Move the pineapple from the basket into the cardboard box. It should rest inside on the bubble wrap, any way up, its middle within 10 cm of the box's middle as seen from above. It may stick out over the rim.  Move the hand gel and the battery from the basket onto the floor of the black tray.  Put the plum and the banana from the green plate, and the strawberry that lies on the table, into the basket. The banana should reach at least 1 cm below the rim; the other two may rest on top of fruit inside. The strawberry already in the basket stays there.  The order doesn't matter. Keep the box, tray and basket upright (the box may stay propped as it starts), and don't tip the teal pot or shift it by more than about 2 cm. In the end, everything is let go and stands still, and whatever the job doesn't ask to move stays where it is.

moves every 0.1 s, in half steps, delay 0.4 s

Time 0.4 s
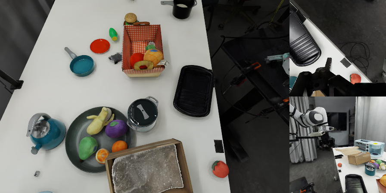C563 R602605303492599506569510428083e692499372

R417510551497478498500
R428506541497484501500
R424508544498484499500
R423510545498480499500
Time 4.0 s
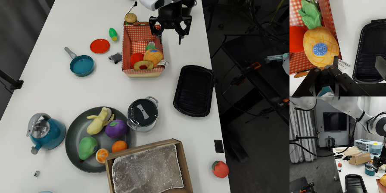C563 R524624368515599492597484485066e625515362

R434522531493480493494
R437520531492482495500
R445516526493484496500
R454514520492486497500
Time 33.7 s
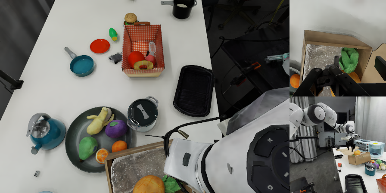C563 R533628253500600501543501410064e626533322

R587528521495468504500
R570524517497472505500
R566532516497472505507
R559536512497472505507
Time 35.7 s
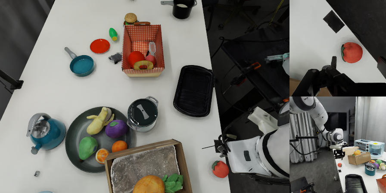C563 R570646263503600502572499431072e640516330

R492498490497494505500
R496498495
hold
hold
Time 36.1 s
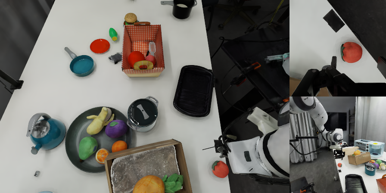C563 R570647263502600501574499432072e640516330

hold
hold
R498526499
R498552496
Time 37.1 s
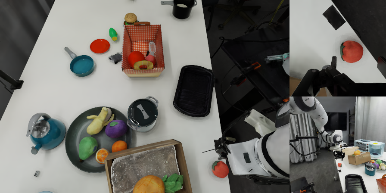C563 R569651262500600500575500434072e639517329

R487540487
R487538487
R485534486
R485534486
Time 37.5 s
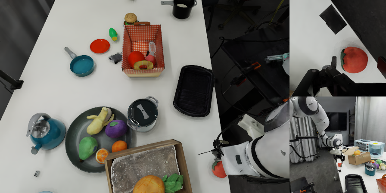C563 R570660262500600500575500434072e636521326

R485534486
R487534487
R486534489
R486528489
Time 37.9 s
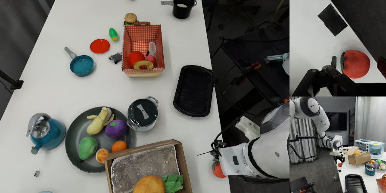C563 R570664262500600500575500434072e635523325

R486522489
R485516486
R487514487
R489514488
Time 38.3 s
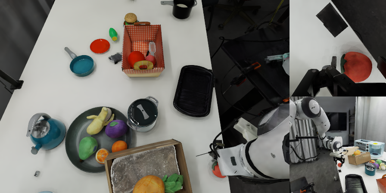C563 R570666262500600500575500434072e634524324

R493512493
R497506498
hold
R502496501
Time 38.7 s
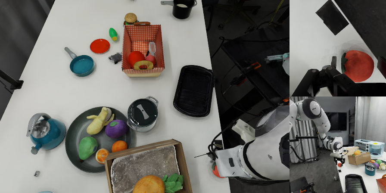C563 R569667262500600500575500434072e633525323

R503494502
R505496503
R505496503
R505496503
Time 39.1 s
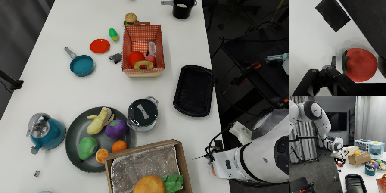C563 R568670261500600500575500434072e632527322

R505496503501502498460
R505496503501502498460
R503496502500502500460
R503496502500502500460
R503496502500502500460
R502498504500502500460
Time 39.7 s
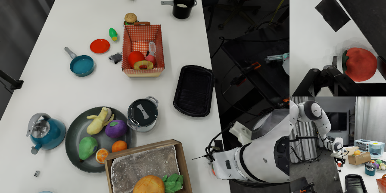C563 R568669261500600500575500434064e632527322

R502498504500502500460
R502498504500500500460
R502498504
R502498504
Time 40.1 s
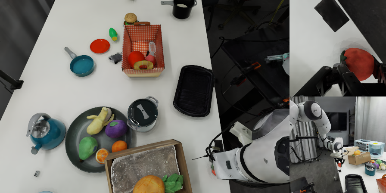C563 R568669260500600500575500434043e632527322

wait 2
R502472501
R499444502
R495402511
R493370522
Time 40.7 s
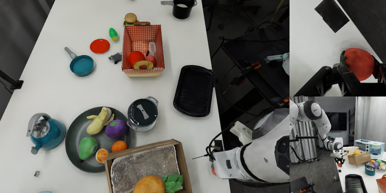C563 R568669261500600500575500434043e632527322

R492374531
R492390535
R496434528
R500474519
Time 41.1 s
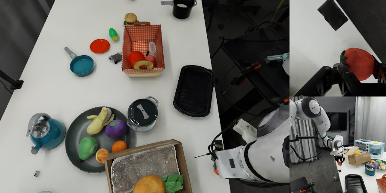C563 R568661261500600500575500433043e634523325

R501500510
R499510504502494501490
R496510502500494500490
R493506500499494502490
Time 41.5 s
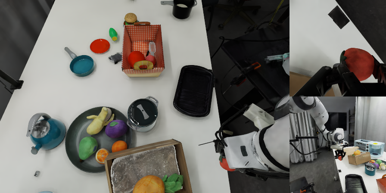C563 R566645264500600499573499432043e639515332

R492506497
R491504496
R492504497
R492504497
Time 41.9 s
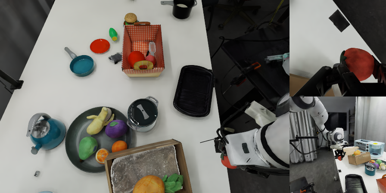C563 R568645266501600500574499432043e640514333

R493504496
R494504494
R496504495
R498502496
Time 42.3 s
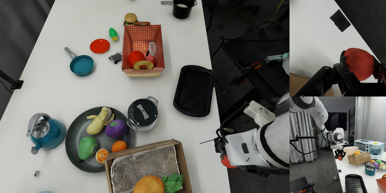C563 R567645266501600500575499434043e640514333

hold
hold
hold
hold
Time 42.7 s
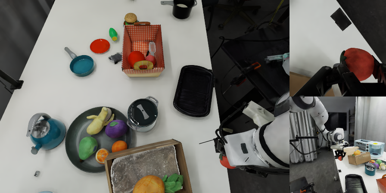C563 R567645266500600500575500434043e640514332

R485484519500492500490
R474470540499486502490
R462456561497478501490
R460446576497476501490
R464440584497474501490
R486452565499480497490
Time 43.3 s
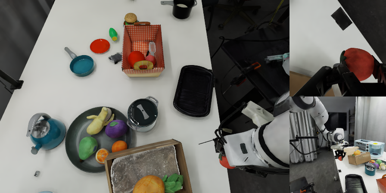C563 R566645266500600499576500435043e640514333

R495454566498480496490
R496456569499478494490
R492454578497474493490
R499462564497480493490
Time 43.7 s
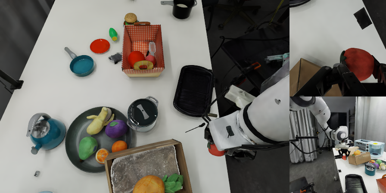C563 R556639275497600497583501444043e639512338

R497464567496480495490
R495468571496478495490
R490468577496474495490
R497472563497480493490
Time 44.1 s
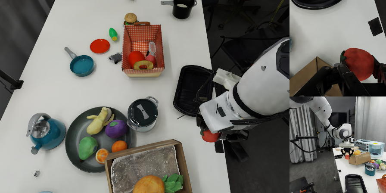C563 R550634285497600496589501454043e640510342

R494476568497480493490
R491478568496478495490
R481478576496474495490
R490482560496480495490
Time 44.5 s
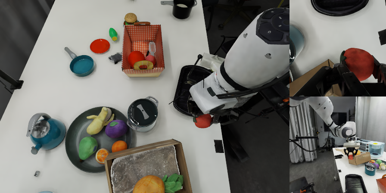C563 R545631295497600494594501465043e640509346

R486484562496480495490
R483484563494478494490
R476486570494476494490
R481486555496482495490
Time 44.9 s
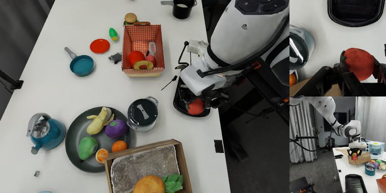C563 R540629305497600493597501475043e639508350

R476490556496480495490
R473494556494478494490
R466496564494474494490
R472498551494480494490
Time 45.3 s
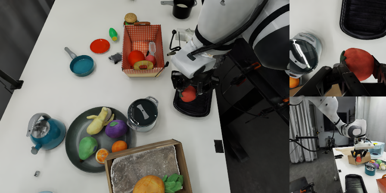C563 R535628316498600492599501486043e638508353

R470500554494480494490
R467500555494478494490
R461498563493474496490
R468498549494480494490
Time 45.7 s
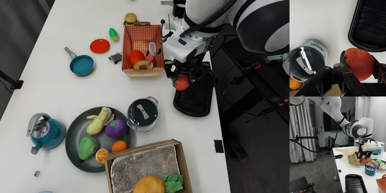C563 R530627326498600490600502497043e636509355

R466498552493480496490
R465498554493478496490
R460498562492474495490
R469498547493480493490
